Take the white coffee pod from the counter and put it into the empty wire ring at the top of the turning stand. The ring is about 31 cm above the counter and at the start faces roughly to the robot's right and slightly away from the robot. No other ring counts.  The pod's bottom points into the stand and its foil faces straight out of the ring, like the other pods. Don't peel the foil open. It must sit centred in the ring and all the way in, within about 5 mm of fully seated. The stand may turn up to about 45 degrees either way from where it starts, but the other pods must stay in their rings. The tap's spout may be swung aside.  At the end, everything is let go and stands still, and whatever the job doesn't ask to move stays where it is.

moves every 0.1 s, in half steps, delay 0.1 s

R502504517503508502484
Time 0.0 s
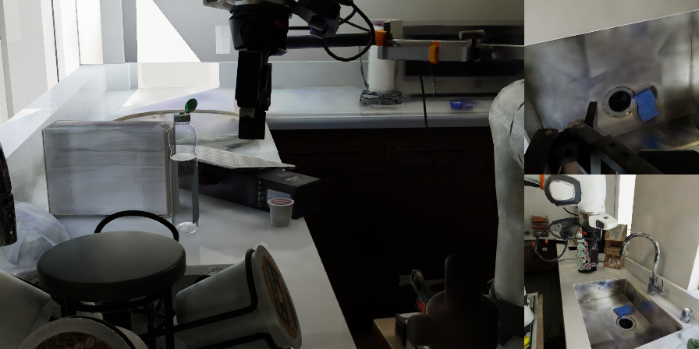C516 R497554469495597478489478403088e616468452

R502508533506516501484
R506516563511530504488
R511522586518542505500
R512520573516534504500
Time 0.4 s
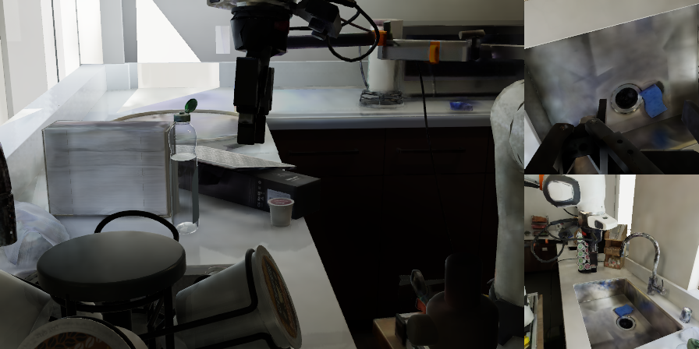C516 R497555473493598481482480404072e616468451

R515520577518538505500
R513520580519542506500
R510514565516534504500
R513516571519536504500
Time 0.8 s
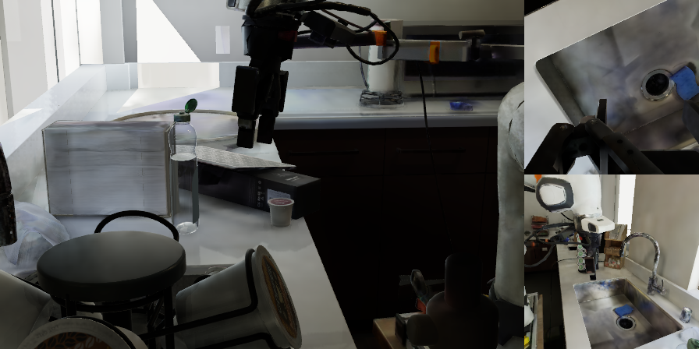C516 R498559485488599489465486407072e616469448

R514518578520540504500
R511514566517534503500
R513520571519536504500
R512522582519542504500
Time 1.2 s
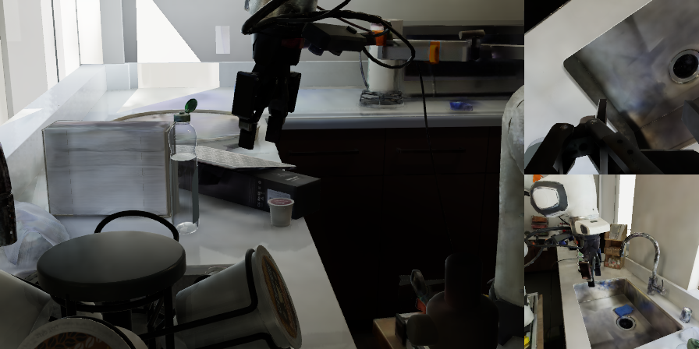C516 R500561494484599499451491414072e616468445

R509518567517534503500
R510522577518536501500
R510524585520540502500
R509520571518534501500
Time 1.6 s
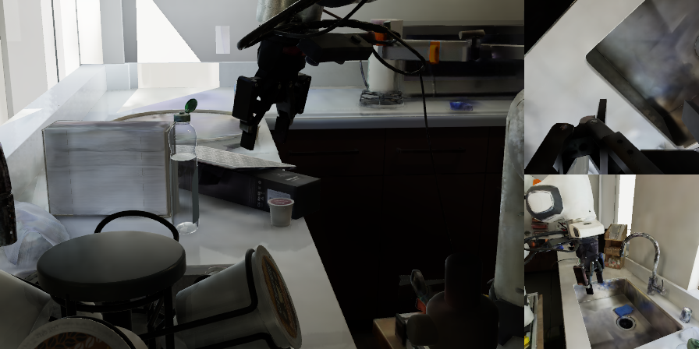C516 R501563504482598509437495423072e614468442

R509524578518538501500
R510526585520542502500
R507522570515532502500
R510524577515536502500
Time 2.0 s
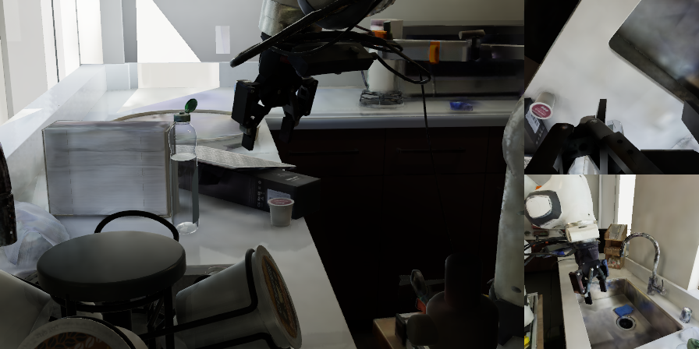C516 R502565514483597519424499435072e609466440

R510526585517540503500
R507520570515534502500
R507524577517536503500
R507524586520540502500
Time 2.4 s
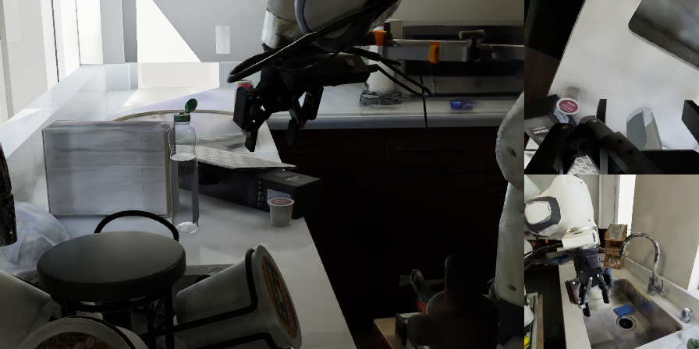C516 R504568524485595528414502449072e603464440

R506518572515532502500
R505520581515536502500
R502520591517540503500
R500514578515532502500
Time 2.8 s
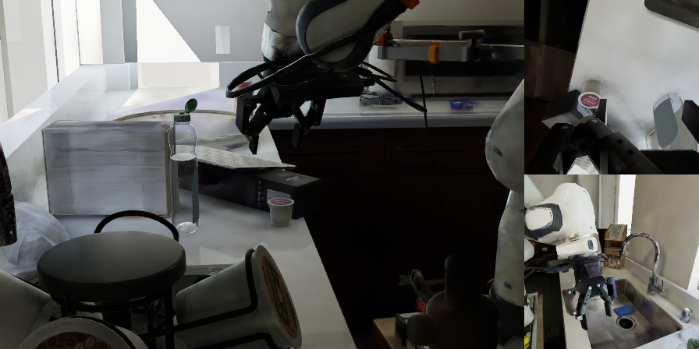C516 R506571533489592537406503465072e595463441

R498520586517536503500
R499522593516540504500
R498518577514532503500
R497526576514532503500
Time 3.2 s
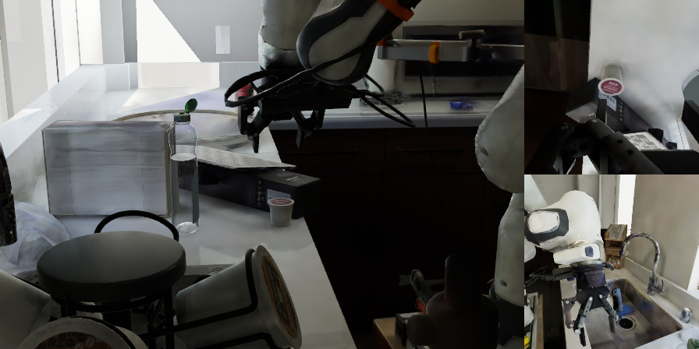C516 R507573543495589546402504482072e587462444

R495532571514532503500
R495534566514532503500
R495536559513528505500
R493534549511524504500
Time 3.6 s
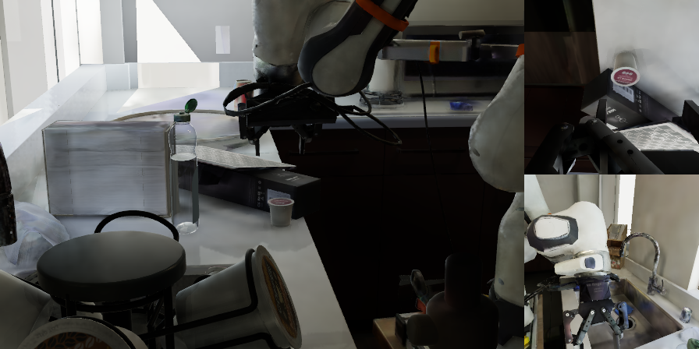C516 R508577550502586551400503498072e580462449

R493530542509520505500
R494524536507516504500
R495518534506514501500
R496516532506514501500
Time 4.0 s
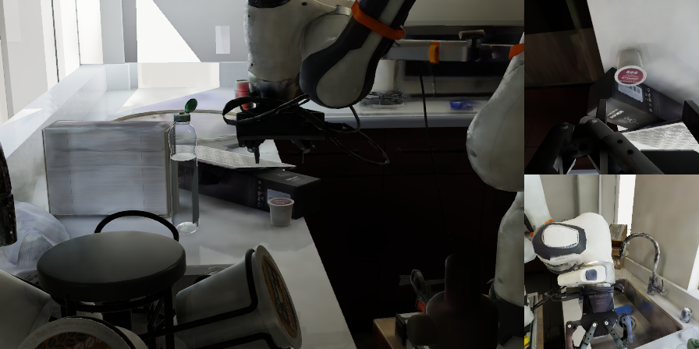C516 R508582554505584554400501507072e576463454

R497516530506512501500
R498516529507512499500
R500512525507510499500
R500508521505508498500
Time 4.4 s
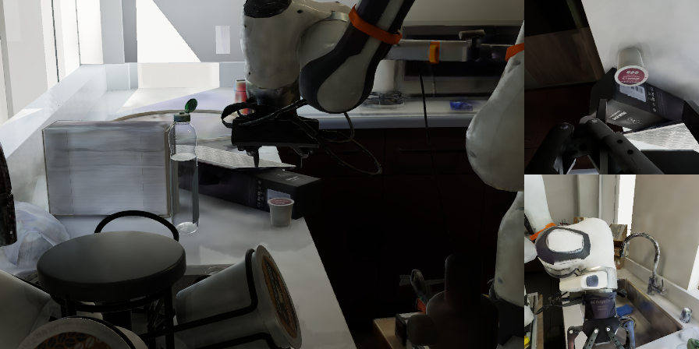C516 R508584556507583555401500512072e574463457

R499502518504506497500
R499500518
R500498516
R500498516
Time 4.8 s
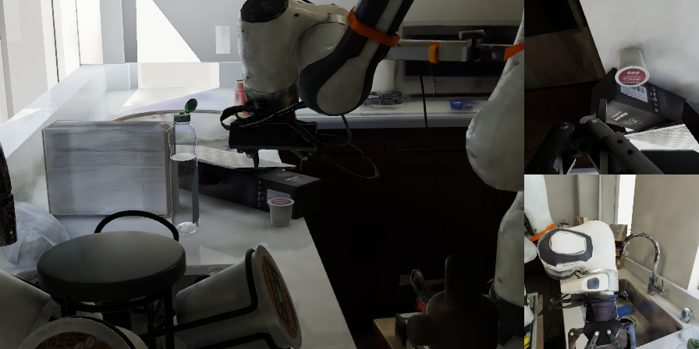C516 R508585557508583556401500514072e573463458

R499500513
R500500509
R500502504
hold
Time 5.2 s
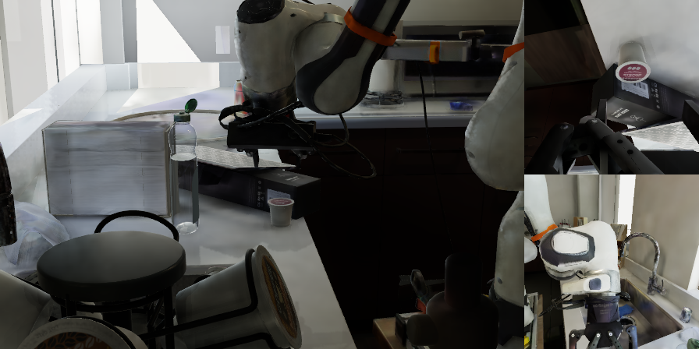C516 R508585559509582556401501515072e572464459

hold
hold
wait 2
R502514508
R504530518
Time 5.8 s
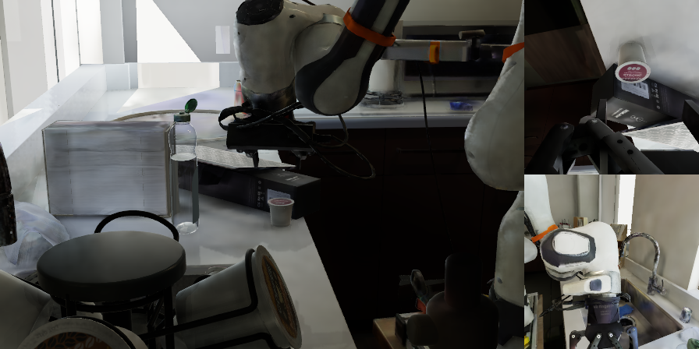C516 R508585559509582557401501515072e571464460

R507556533
R505574544
R499568538
R496568539497498505500
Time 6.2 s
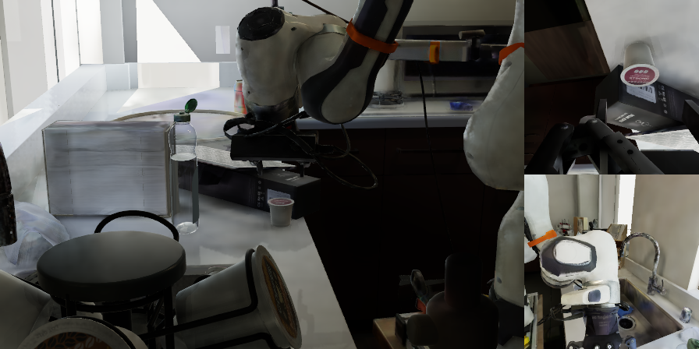C516 R510591562511581558401502516072e569465464

R493560537497498505500
R492546530497498505500
R493542526
R492536523
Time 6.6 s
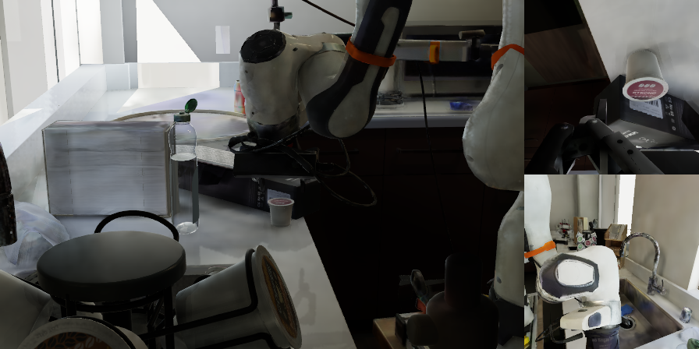C516 R511599567511581557401502516072e565469472

R493532521
R494524515
R495522513
R495518513
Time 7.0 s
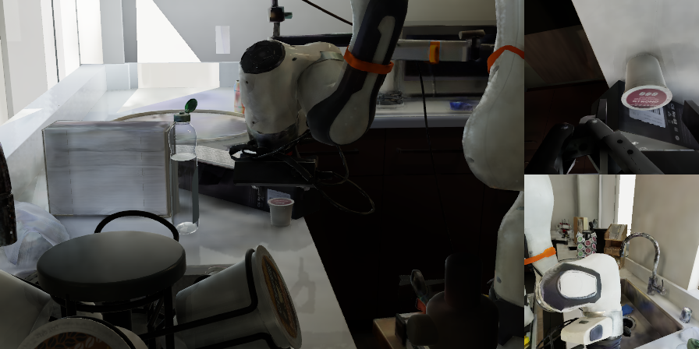C516 R511603570511581557401502516072e562471475

R495518513
R495520513
R497522514
R496518511
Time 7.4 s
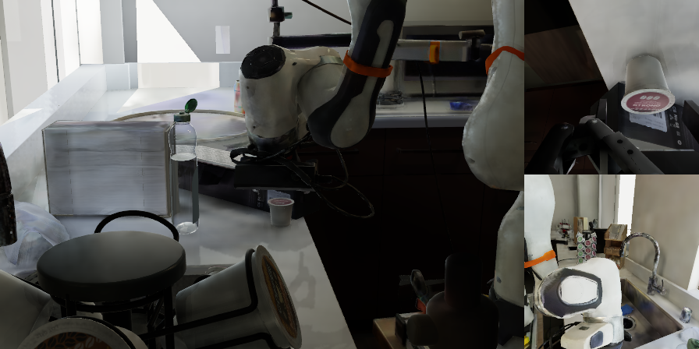C516 R511605571511581557401502516072e561472477

R496514507
R495508504
R495504502
R495502502
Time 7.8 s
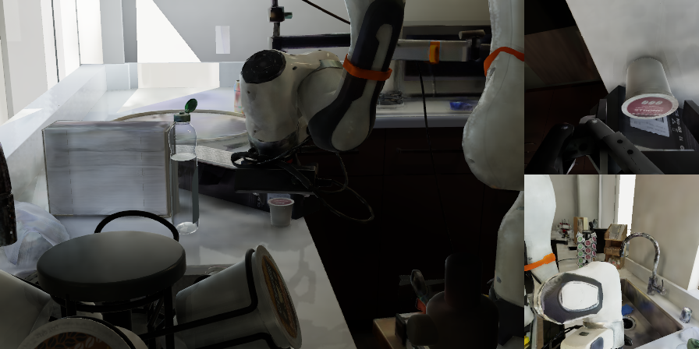C516 R511607572511581557401502516072e560473479

R496502500
R497502501
hold
hold
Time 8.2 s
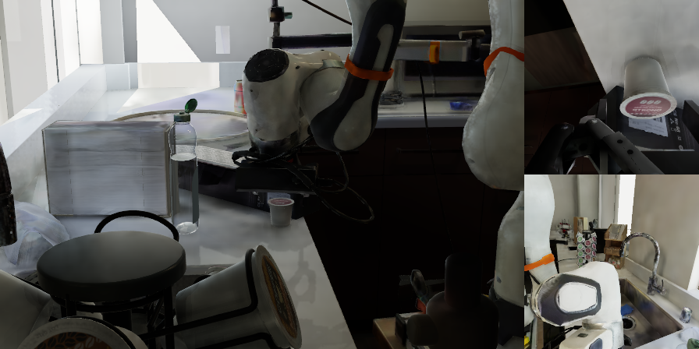C516 R511607573509582556401500515072e560473479

R497502498
hold
hold
hold
hold
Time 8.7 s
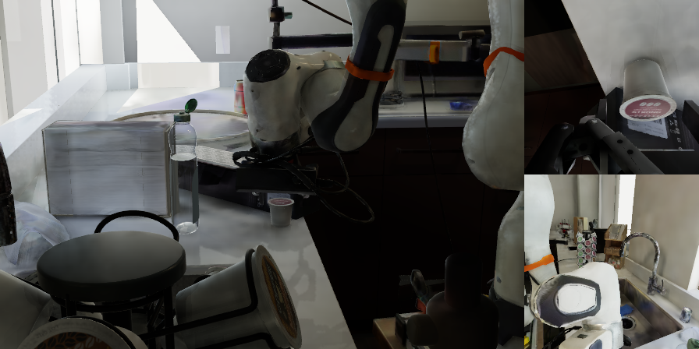C516 R510607572509582556401500515072e560473479

hold
hold
hold
R502500501500500500460
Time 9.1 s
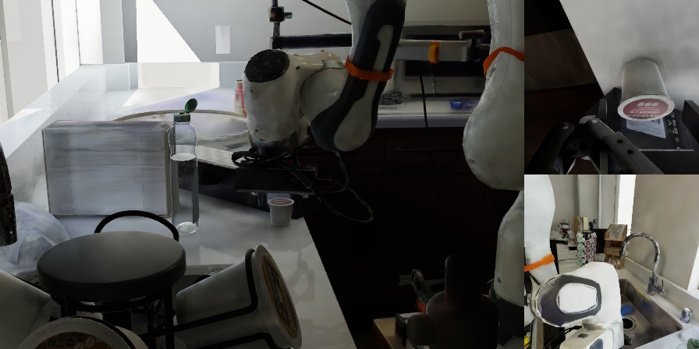C516 R510607572508582556401500515072e560473479

R502500501500500500460
R500500500500500500460
R500500500500500500460
R500500500500500500460
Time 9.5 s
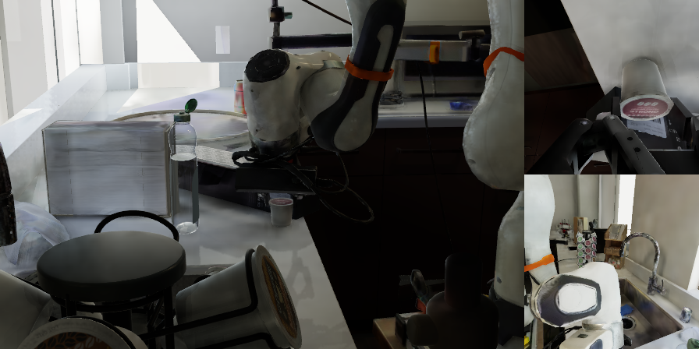C516 R510607573509582556401500515049e560473479

R501500498500500500460
R501500498500500500460
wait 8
R499478493
R498458487
R508426470
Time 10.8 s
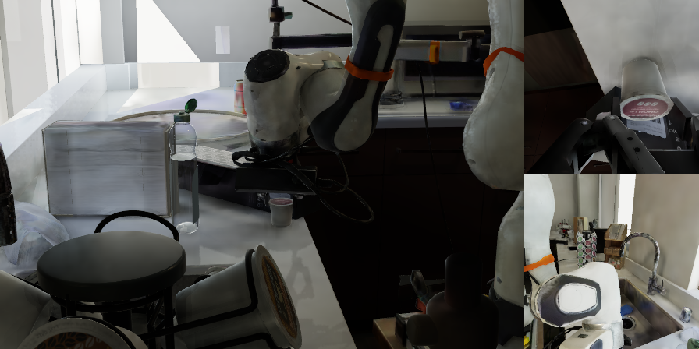C516 R510607573508582556401500515049e561473479

R518396455
R546404434494498499490
R572422421489498496490
R591446411484498496490
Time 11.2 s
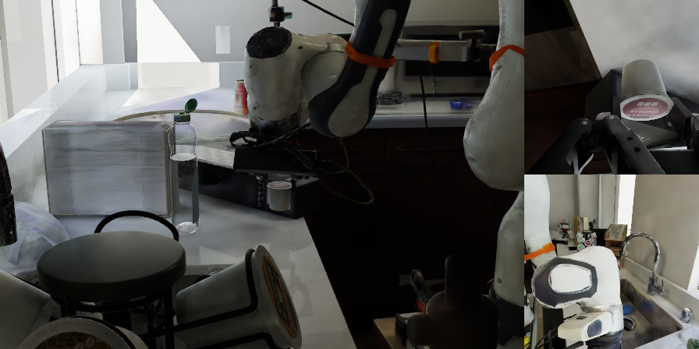C516 R510597569507583556401498515049e565469472

R577468431486500497490
R562478422486498497490
R542484411485498498490
R533488395482498499490
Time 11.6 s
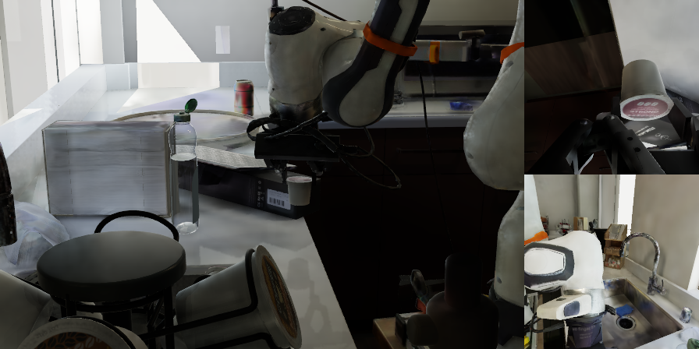C516 R519593560507586551401500515049e573464462

R524486415487498499490
R513484411487496499490
R504484406488496498490
R499486394485498498490
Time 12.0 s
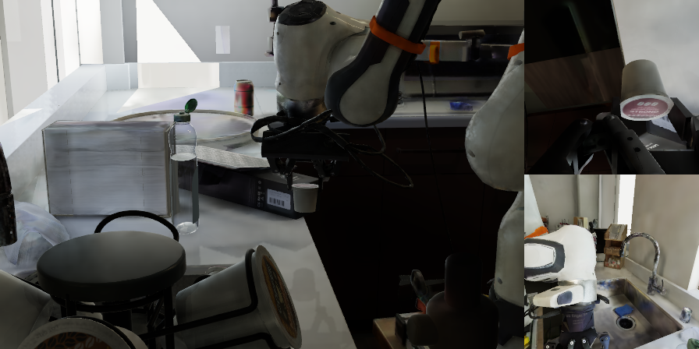C516 R520592549506589545401499514049e578462455

R500486413488498498490
R501486411488498498490
R502486410486498497490
R500488397483498497490
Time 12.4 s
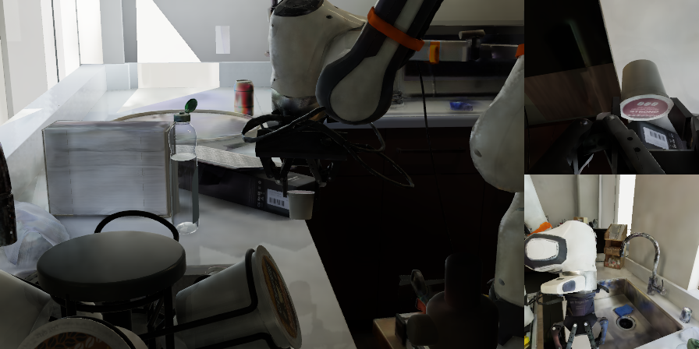C516 R517592537505592539401499514049e582462449

R502488414488496498490
R501488411488496498490
R501488407486496497490
R498490396483496497490
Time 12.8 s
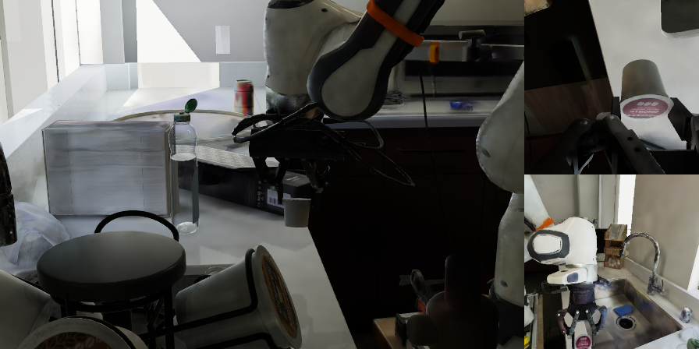C516 R515591526505594534401500513049e586462444

R501490416487496499490
R500488413487496499490
R502490410485498498490
R497490398483498497490
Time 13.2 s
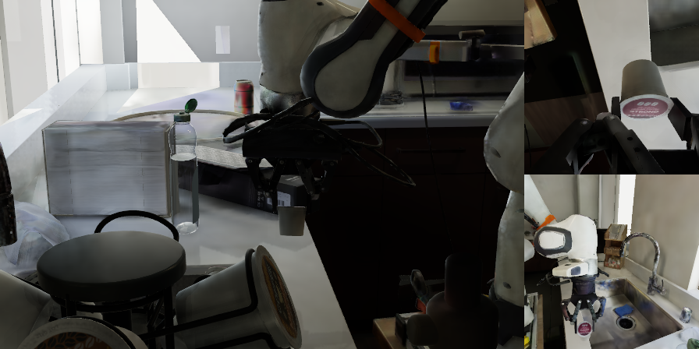C516 R513591514504596529401500512049e591462441

R501490416487496499490
R500488413487496499490
R502486410485496498490
R499486399482496499490
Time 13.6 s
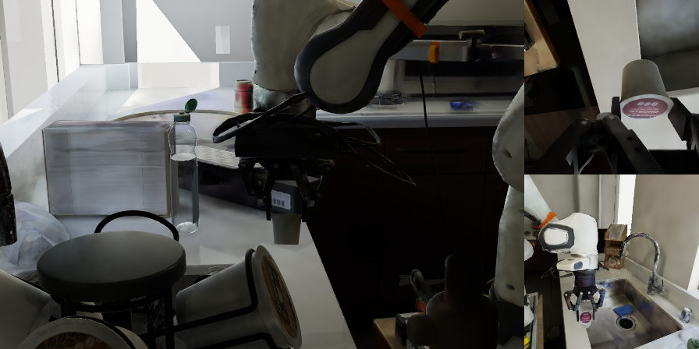C516 R510590502504597523401501512049e595463439

R500486418485496498490
R501482416485496498490
R500480413484498500490
R498476401482498499490
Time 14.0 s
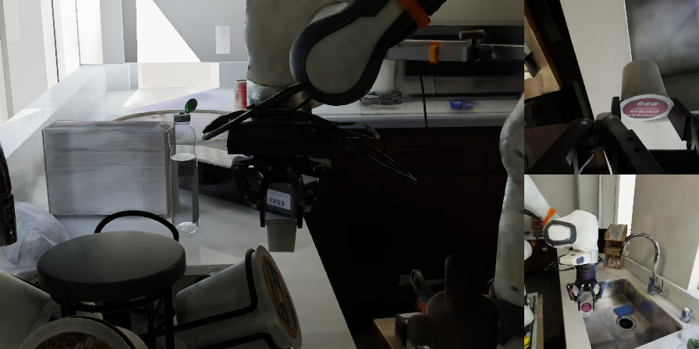C516 R508588491503598517401501511049e600464438

R500480418484496500490
R500474418484496500490
R499470415484498500490
R496464404482498499490
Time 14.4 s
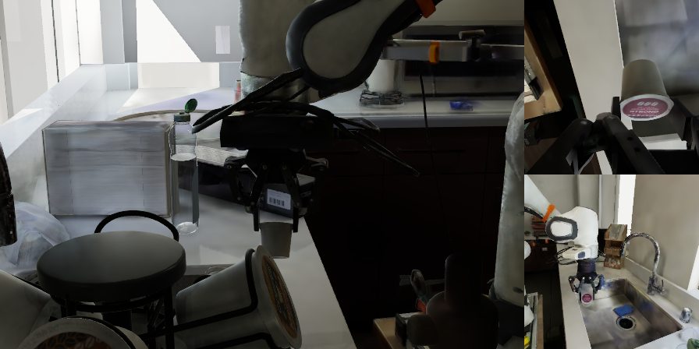C516 R506586480502599511400501510049e604465438

R498468421485498498490
R495462422485498498490
R495458419484500500490
R492452408482500499490
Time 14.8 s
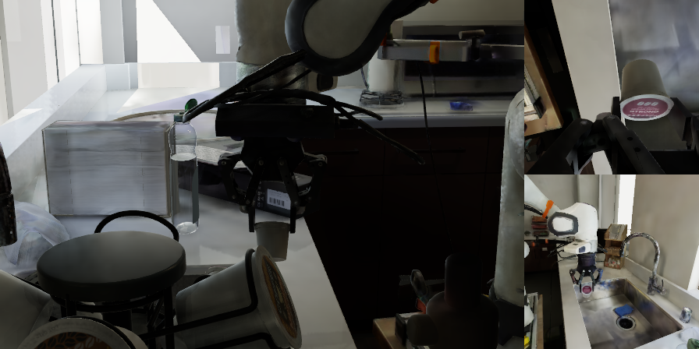C516 R504582469502600505400501507049e609466438

R494458424485502498490
R492444408482502499490
R487432392478502499490
R483416369475500500490
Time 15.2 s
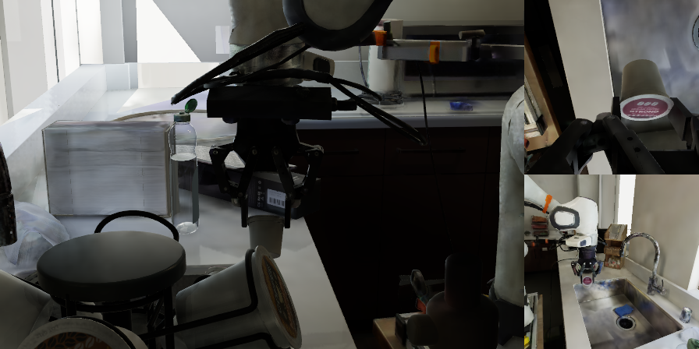C516 R502576458501600498400501507049e612467439

R480406359473498499490
R479404356473498499490
R481404357471498498490
R481406357471500498490
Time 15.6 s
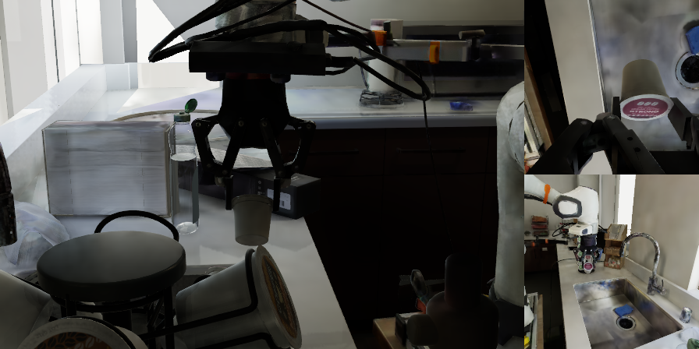C516 R498564439499599487400500506049e615468441

R481406357472500496490
R481408357472498496490
R479408356472498496490
R478410355471498495490
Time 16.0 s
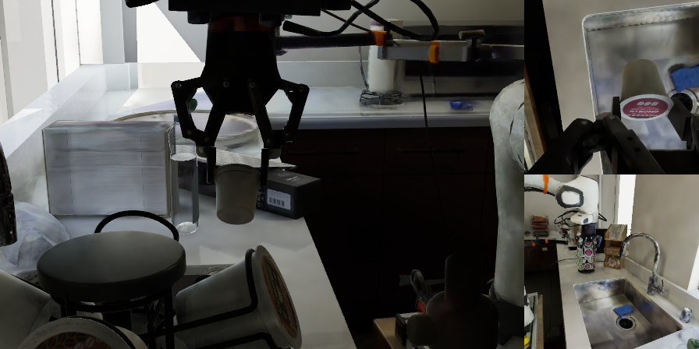C516 R494551420497597475400499505049e615468443

R476410354472498493490
R478426367474496493490
R479438376476496494490
R482450385479496493490
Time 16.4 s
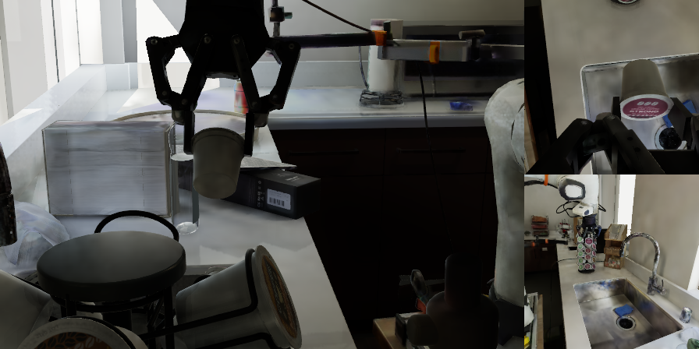C516 R491539402496593464400498504049e612467444

R489466414483498493490
R488474411483498493490
R486480405482498495490
R484480393480498496490
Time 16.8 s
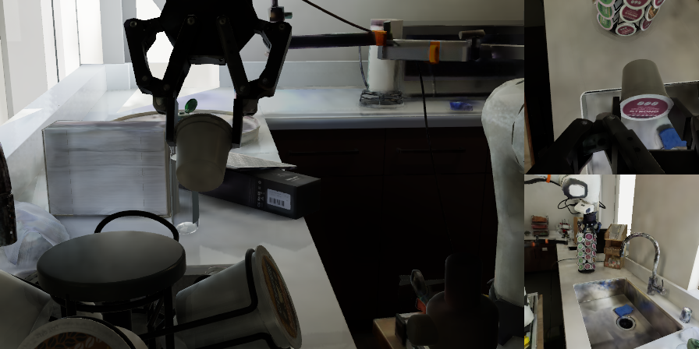C516 R489534390498591458400499503049e607465444

R485484412483500497490
R485488407483500497490
R485490407483500497490
R485490407483500497490
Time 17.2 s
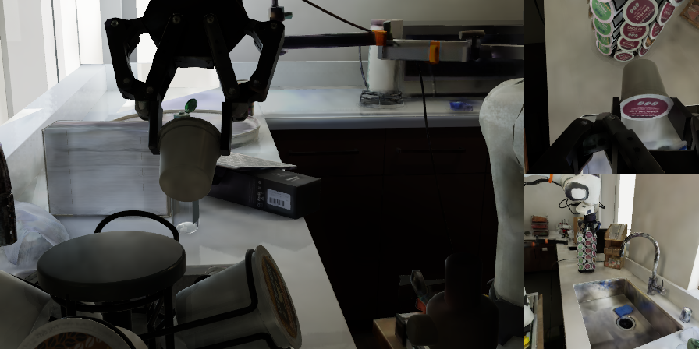C516 R487533379498588452400499502049e603464444

R487490413485500498490
R488490422486500497490
R490490432488500498490
R491490442489500496490
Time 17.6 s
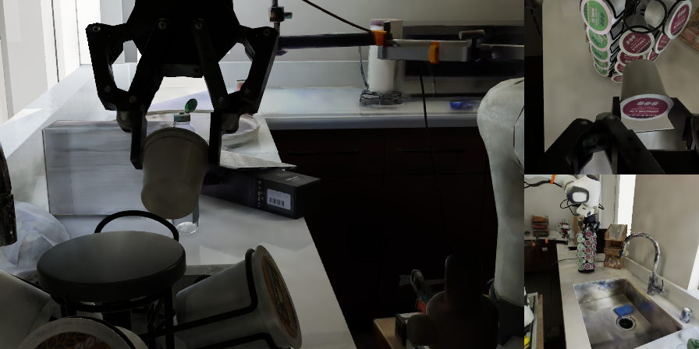C516 R486533369498585448400499501049e600463443

R491490449490500497490
R493490455490500497490
R495490456490500497490
R495490456490502497490
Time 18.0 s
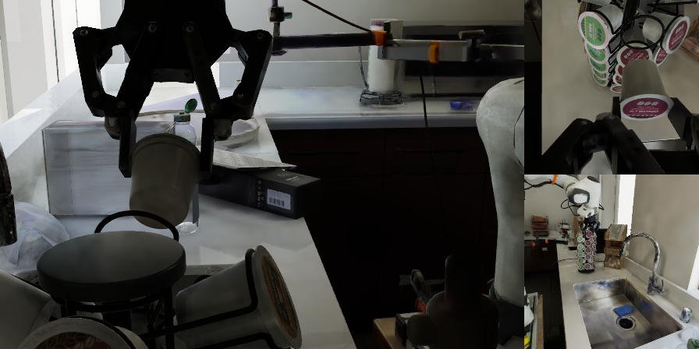C516 R485533364499584446400499501049e597463443

R497490457490502497490
R497490457490502497490
R497490464492500498490
R496490470492500498490
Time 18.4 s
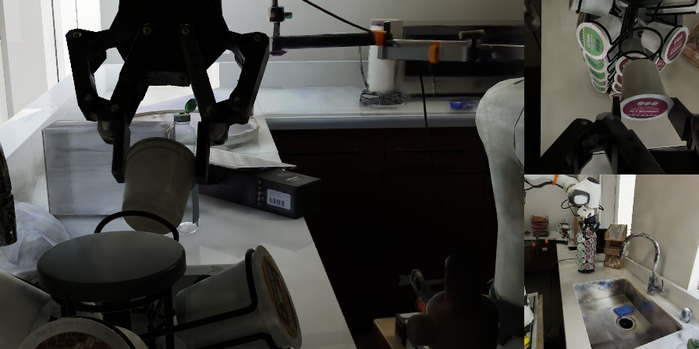C516 R484533361499583445400499501049e596463442

R497490476492500498490
R499490477492502498490
R498490478494500499490
R500492479495500497490
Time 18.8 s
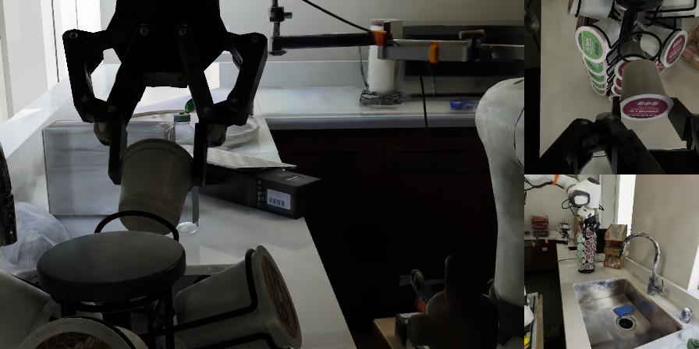C516 R484533360499583444400499501049e595462442

R501494482
R500496488
R498498495
hold
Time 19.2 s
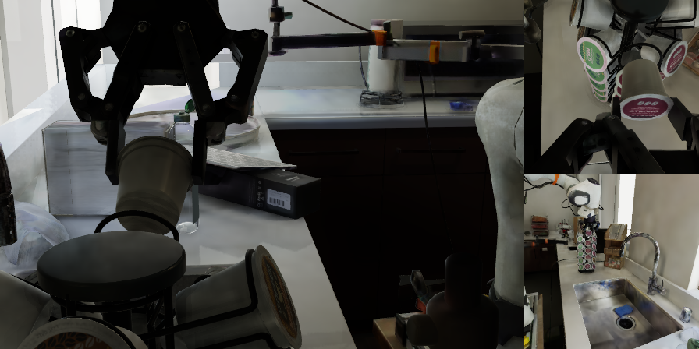C516 R484532358499582442400500501049e594462442

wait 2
R501500503
R503500504
R503500504
R503500504
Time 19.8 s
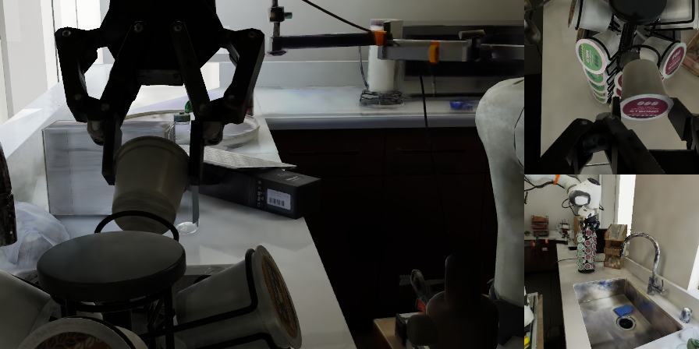C516 R484532357499582442400500501049e594462442

hold
hold
R503498502
R503498502
hold
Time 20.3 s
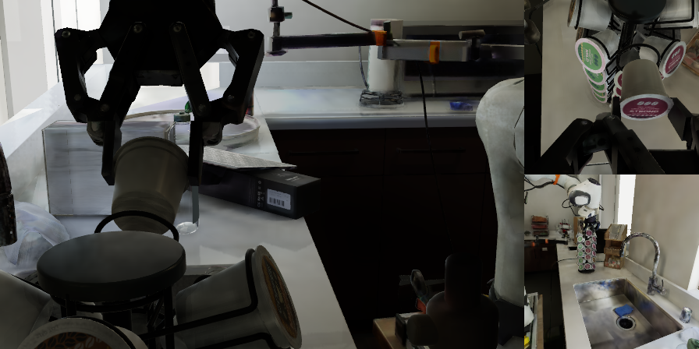C516 R484532358500582442400500501049e594462442

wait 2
R502504497502502501490
R502510492503504502490
R501514489503506502490
R499514490505506503490
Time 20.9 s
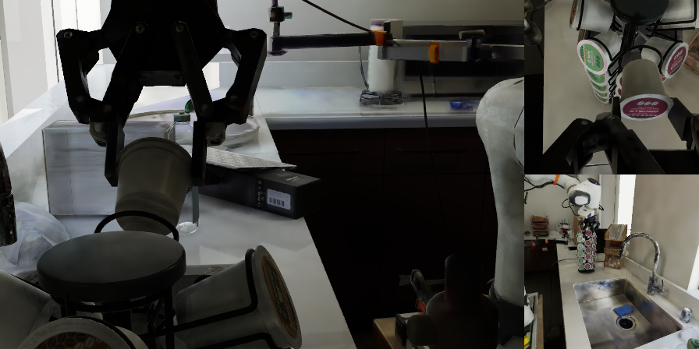C516 R485532357500582442400501501049e594462441

R494516490504504505490
R492516489504504505490
R491518491503504504490
R490518494
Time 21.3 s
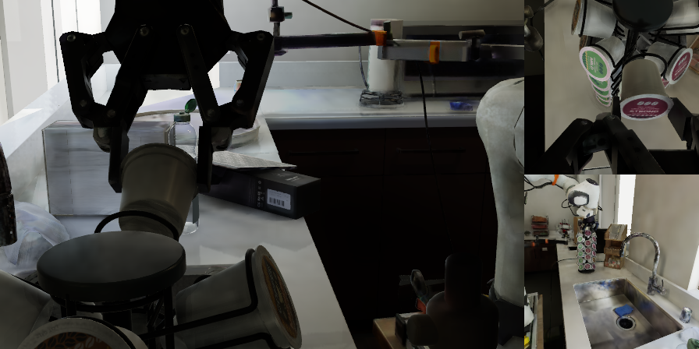C516 R485533354500582443400501503049e594462441

R489518499
R488516500
R488516500
R488516500
R488514500
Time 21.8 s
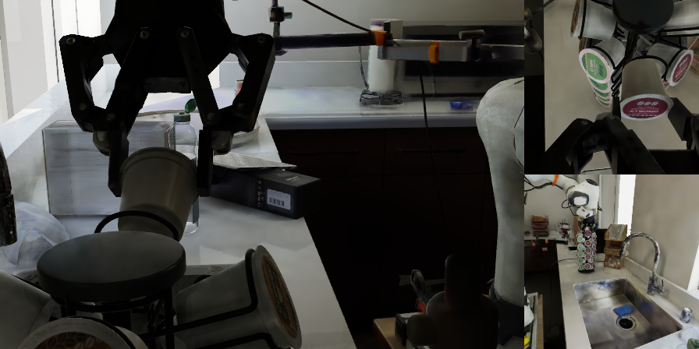C516 R485533354499582443400501503049e594462441

R493514501
R496510500
R500506500
hold
